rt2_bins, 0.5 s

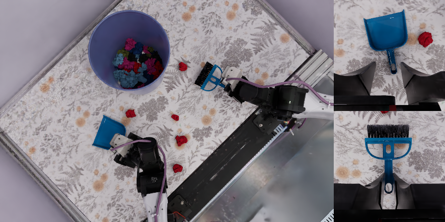R 204 -214 82, 68 13 -72, 25 -96 7, 18. L 302 205 76, 71 24 -66, 26 -96 -7, 57. Camera 271 37 970, 3 -3 -100, -70 -72 0

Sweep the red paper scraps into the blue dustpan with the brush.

0 128 128 128 128 128 128 255 135 129 101 126 121 143 76
